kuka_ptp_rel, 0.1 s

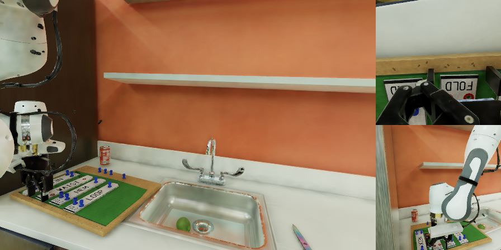R joints 19 18 20 -142 -17 158 56, 357 313 142, -1 0 -100, 8 100 0, 66. Camera -78 -368 532, 95 28 -16, 29 -96 5

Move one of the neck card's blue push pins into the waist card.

PTP_REL {A1 -0.64, A2 -1.26, A3 0.90, A4 -0.17, A5 1.20, A6 -1.08, A7 -0.91}
GRIP(66.6)
